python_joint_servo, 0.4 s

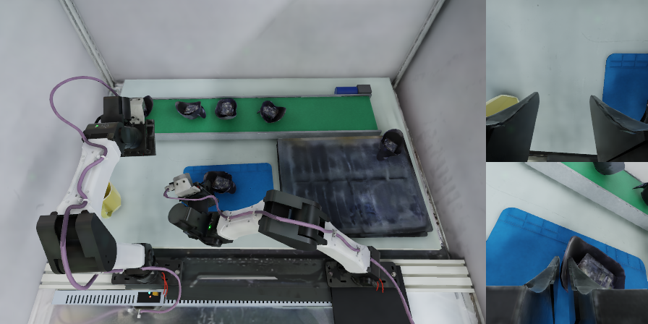R joints 77 135 83 23 70 1, 265 152 61, 98 9 -17, 16 -88 45, 7. L joints 3 78 67 -47 -1 1, 315 326 174, 54 3 -84, 6 -100 0, 56. Camera -173 9 950, 50 2 -86, 1 -100 -2
right.servo_j([1.350, 2.353, 1.444, 0.393, 1.218, 0.010])
right.gripper.move(0.007)
left.servo_j([0.053, 1.358, 1.167, -0.817, -0.017, 0.009])
left.gripper.move(0.056)

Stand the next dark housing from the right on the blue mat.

right.servo_j([1.365, 2.383, 1.414, 0.424, 1.269, -0.004])
right.gripper.move(0.000)
